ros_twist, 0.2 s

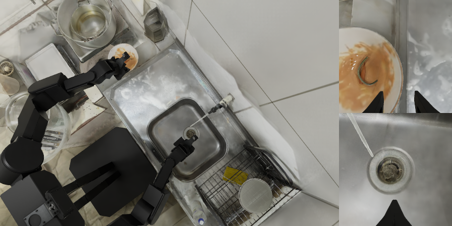R 548 -125 108, 49 6 -87, 12 -99 0, 0. L 504 387 248, 52 3 -85, 4 -100 -1, 33. Camera 489 -26 1287, 6 8 -99, 81 -58 0

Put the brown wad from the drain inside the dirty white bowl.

right_twist: {linear: {x: 0.051, y: 0.003, z: -0.155}, angular: {x: -0.01, y: 0.03, z: 0.00}}
right_gripper: {position: 0.000}
left_twist: {linear: {x: -0.042, y: -0.255, z: 0.006}, angular: {x: -0.04, y: -0.17, z: -0.21}}
left_gripper: {position: 0.043}
